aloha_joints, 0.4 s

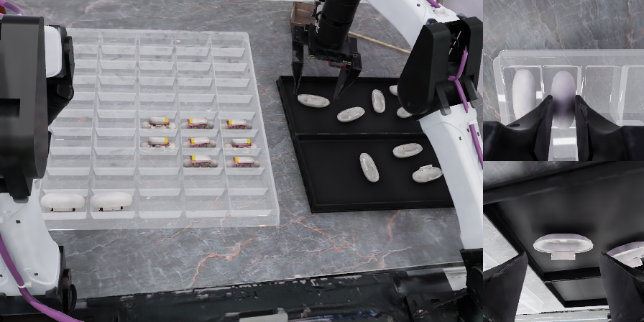R joints 17 153 150 -88 0 29, 443 -148 44, -2 0 -100, -19 -98 0, 76. L joints 0 89 50 -51 -34 -90, 243 369 44, 0 55 -83, 100 -1 -1, 22. Camera -266 190 713, 61 -20 -77, -12 -98 16
[-0.002, 1.549, 0.871, -0.895, -0.592, -1.563, 0.26, 0.305, 2.678, 2.619, -1.530, 0.007, 0.503, 0.87]

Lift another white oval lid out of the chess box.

[-0.002, 1.549, 0.871, -0.895, -0.588, -1.563, 0.00, 0.307, 2.722, 2.621, -1.531, 0.017, 0.495, 0.87]
